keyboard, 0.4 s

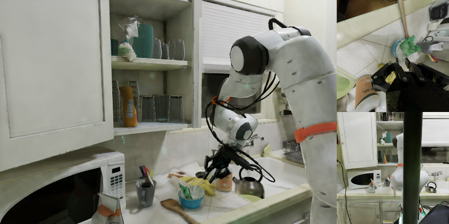R 182 409 962, -56 83 1, -83 -56 -4, 30. Camera 523, 0 10 100, 100 1 0

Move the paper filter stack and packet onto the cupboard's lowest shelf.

> a19 f32 w10 i13 q5 x1
